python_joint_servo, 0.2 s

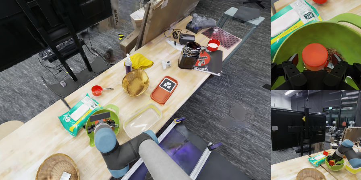R joints -208 -96 150 -177 -86 14, 427 -54 56, 52 -19 -83, -59 -78 -19, 75. Camera 146 2 771, 29 -42 -86, -83 -56 0
arm.servo_j([-3.627, -1.683, 2.619, -3.088, -1.498, 0.239])
arm.gripper.move(0.075)

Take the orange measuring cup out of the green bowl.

arm.servo_j([-3.628, -1.623, 2.627, -3.163, -1.495, 0.236])
